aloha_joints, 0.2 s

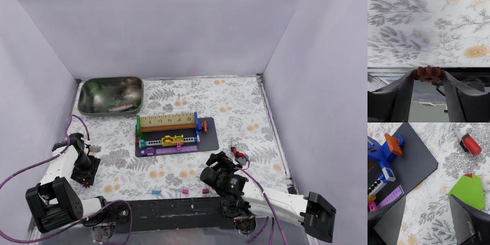R joints 61 51 21 -33 60 92, 204 -207 88, 87 -23 -44, -44 -76 -47, 68. L joints 18 80 47 -63 -8 25, 135 389 60, -14 9 -99, -13 -99 -7, 43. Camera -81 -27 966, 48 -3 -88, -4 -100 1
[0.319, 1.391, 0.814, -1.099, -0.132, 0.443, 0.46, 1.059, 0.896, 0.367, -0.572, 1.047, 1.605, 0.73]

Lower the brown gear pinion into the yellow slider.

[0.195, 1.345, 0.836, -0.979, -0.132, 0.213, 0.00, 1.059, 0.896, 0.367, -0.572, 1.047, 1.605, 0.73]
